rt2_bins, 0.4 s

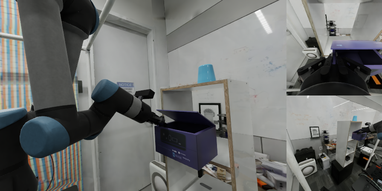R 488 -87 139, 85 4 -52, 5 -100 0, 8. Camera 142 -458 254, 57 82 3, 82 -57 -7

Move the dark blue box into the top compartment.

0 127 128 128 128 128 128 255
